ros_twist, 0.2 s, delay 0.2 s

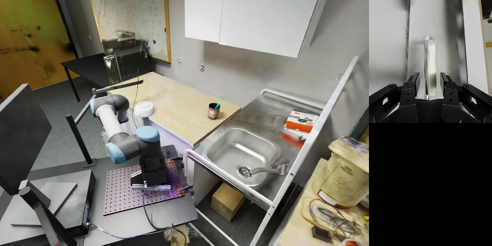R -212 846 -83, 51 79 -34, 31 20 93, 34. Camera -8 -753 833, 21 78 -60, 96 -26 0

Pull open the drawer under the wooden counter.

twist: {linear: {x: 0.004, y: 0.003, z: 0.001}, angular: {x: 0.00, y: 0.00, z: 0.00}}
gripper: {position: 0.034}
